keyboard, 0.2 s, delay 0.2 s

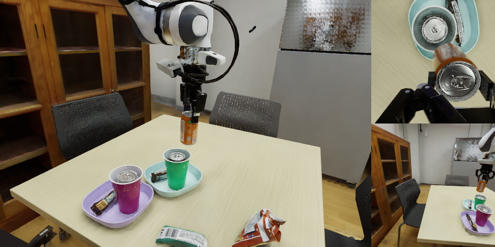R 23 239 674, -3 100 3, -40 -3 92, 58. Camera 481, 1 36 93, 100 -2 0

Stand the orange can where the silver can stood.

> a41 r3 w31 x40
